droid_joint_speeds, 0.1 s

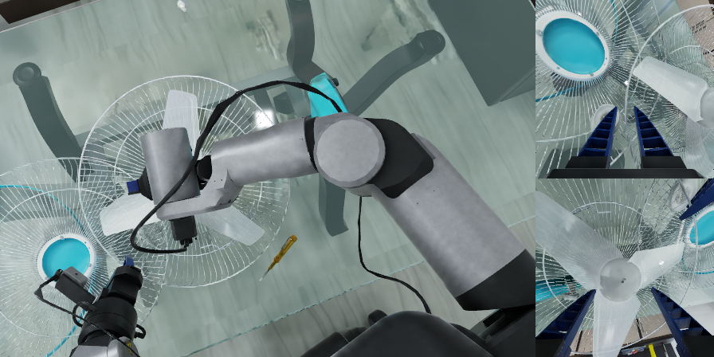R joints -93 -22 92 -62 102 -60 0, 500 4 168, 27 2 -96, 35 93 12, 102. L joints -5 21 -9 -99 -152 -53 -126, 435 185 71, 60 -27 -75, 28 -81 52, 31. Camera 187 -2 1084, 22 -15 -96, -57 -82 0

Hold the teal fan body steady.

[0.06, 0.01, 0.02, 0.05, 0.03, 0.06, -0.03, 0.00, -0.04, 0.13, -0.19, -0.01, -0.10, 0.07, -0.30, 1.00]
